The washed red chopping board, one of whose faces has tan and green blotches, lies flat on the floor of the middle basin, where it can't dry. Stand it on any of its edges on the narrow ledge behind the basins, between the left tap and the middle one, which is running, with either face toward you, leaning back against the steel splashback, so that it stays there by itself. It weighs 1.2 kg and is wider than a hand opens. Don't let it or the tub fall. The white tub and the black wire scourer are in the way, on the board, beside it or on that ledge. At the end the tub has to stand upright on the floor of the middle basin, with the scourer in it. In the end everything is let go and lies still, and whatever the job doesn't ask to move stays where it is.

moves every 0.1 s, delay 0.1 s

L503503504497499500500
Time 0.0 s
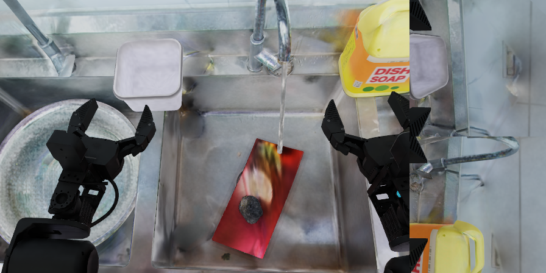C568 R559656335490525596599500511108e566688210 L445661339518526595598500482108e429691216

L506505508494498500500
L514507517487497500487
L519513524486497500487e491490565
L516500518490499500489
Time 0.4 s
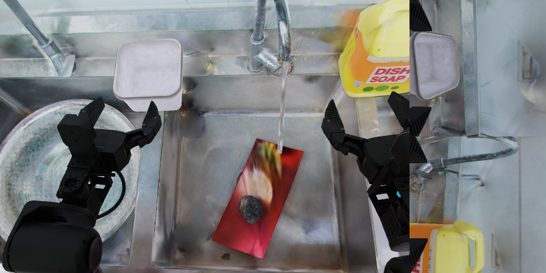C568 R559656335490525596599500511108e566688210 L451665344515540590599498484101e429690229

L507511520483495502484e460472563
L510516526475493502489e467462579
L515519532468491502482e452446587
L518521537463490502486e426418593
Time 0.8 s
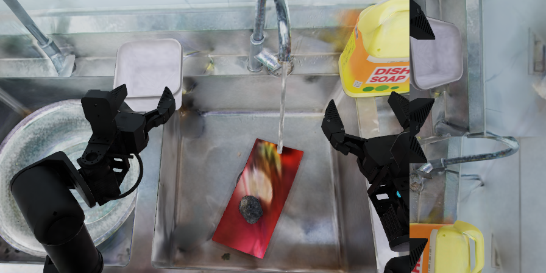C568 R559656335490525596599500511108e566688210 L458668350513550586599497486084e421682246

L515529539457488503481e423396596
L504543538451485507486e442384593
L488549535453482510484e472392579
L480542534461482511489e501410562
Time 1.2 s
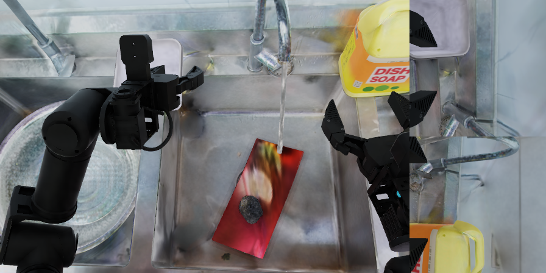C568 R559656335490525596599500511108e566688210 L472674360512580559599492491065e410660270

L482522527477487509490e513440539
L493506517490494505494
L501502506496499502500
L500501502
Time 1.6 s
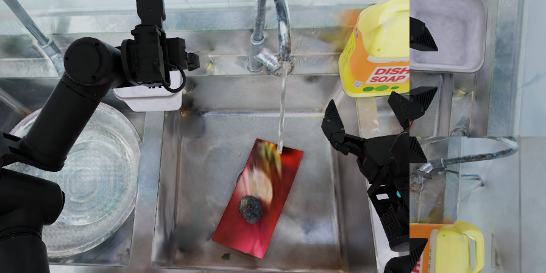C568 R559656335490525596599500511108e566688210 L468680368498591540600500504055e412641283

hold
hold
hold
L500505502
L500510504
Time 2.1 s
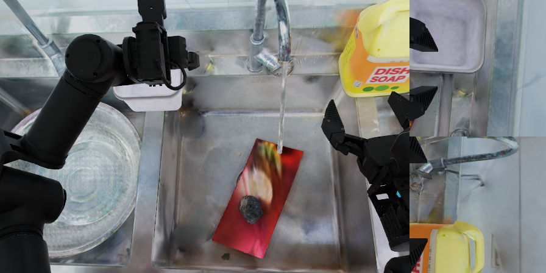C568 R559656335490525596599500511108e566688210 L468680368498591540600500504055e413640283

L500517507500501500500
L500523508e496493501
L498525508e496492501
L494523510500501501500
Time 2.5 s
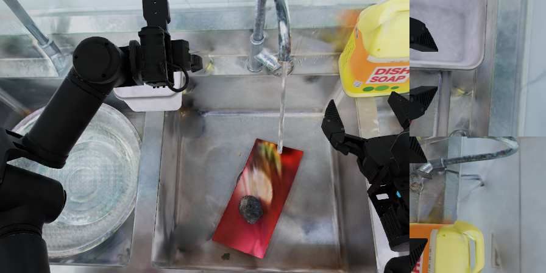C568 R559656335490525596599500511108e566688210 L469689372499591541600500503055e413640284

L496521509
L498519507
L500513505500501500460
L499509502500501500460
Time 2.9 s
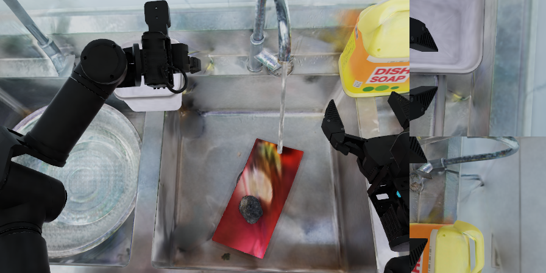C568 R559656335490525596599500511108e566688210 L468696375500591541600500501047e414639284

L500504501500500500460
L500502500500500500472
L500502500500500500484
L501502499499500500488
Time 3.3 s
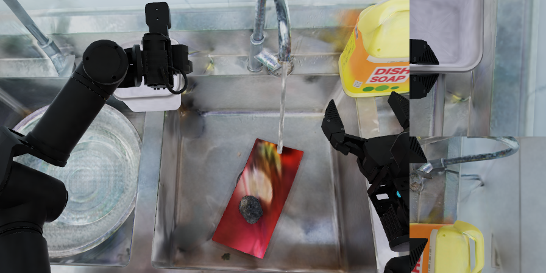C568 R559656335490525596599500511108e566688210 L468696375500591541600500501013e414639284

L501497498499500500488
L502493498499500500488
L506483495
L511474492
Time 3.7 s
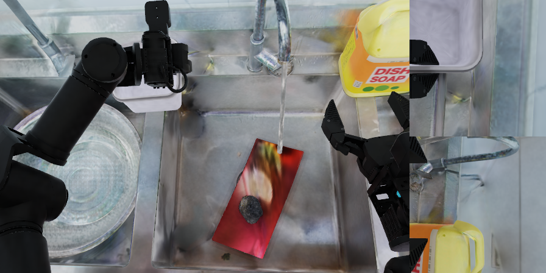C568 R559656335490525596599500511108e566688210 L468693374499592540600501502010e415639284

L527480481501502499490
L538489472502502500490
L546498463501503499490e499507497
L549499461500503499490e502503499
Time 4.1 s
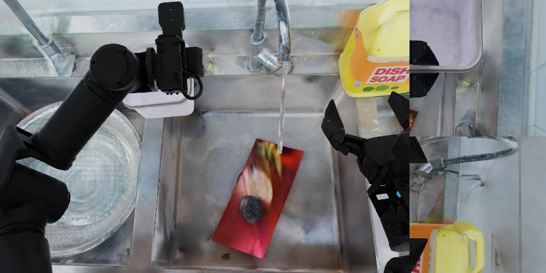C568 R559656335490525596599500511108e566688210 L481689363501592540600499500010e415641284

L541502464501503501490
L541506466501503500490
L533516471
L527523475500502500490e505504500
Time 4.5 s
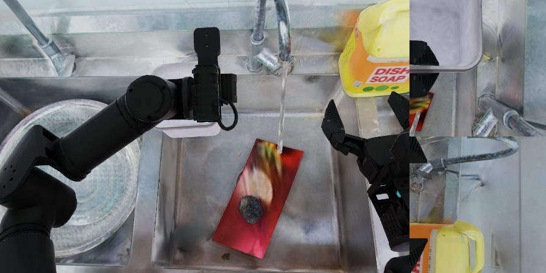C568 R559656335490525596599500511108e566688210 L496691350501591541600500497010e417645283

L517536482e501502499
L510542488
L503550491
L502555492
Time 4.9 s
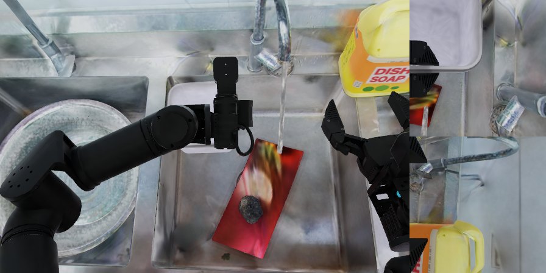C568 R559656335490525596599500511108e566688210 L502708344502591541600500496010e419649282

L499551494
L499545495
L500530497
L499519498
